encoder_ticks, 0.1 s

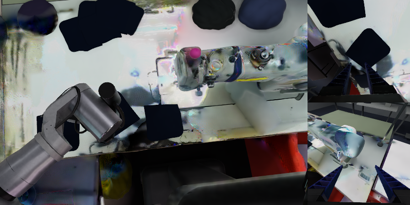R joints 63 -77 -37 -92 17 -50 -12, 260 -517 221, 73 39 -56, 50 -87 4, 103. L joints -17 72 -34 -127 62 81 -34, 222 279 51, -4 1 -100, 95 -30 -4, 46. Camera 169 186 841, 14 -6 -99, -11 -99 4
2765,1171,1632,1007,2244,1479,1911,103,1856,2867,1661,605,2756,2969,1662,46

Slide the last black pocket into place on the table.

2765,1171,1632,1007,2244,1479,1911,103,1859,2888,1655,627,2770,2941,1795,46
